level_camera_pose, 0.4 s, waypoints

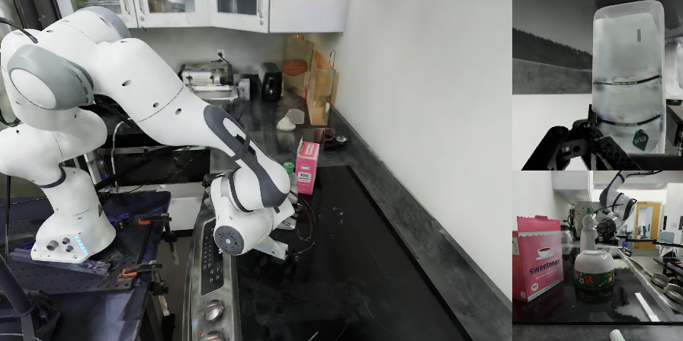R 94 582 737, 44 35 83, -88 0 47, 65. Camera 686, 0 54 84, 100 0 0
R523646434544535583412500547065

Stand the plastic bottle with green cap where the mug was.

R523646435544535583412500547025
